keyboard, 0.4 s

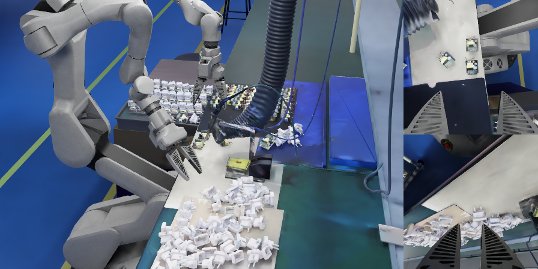R -31 993 1555, 53 68 -51, 74 -7 67, 46. L 31 952 2001, -2 100 -9, -95 1 31, 119. Camera 1066, 0 48 88, 100 0 0

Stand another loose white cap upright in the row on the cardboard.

R> d8 f8 w9 k2 q4
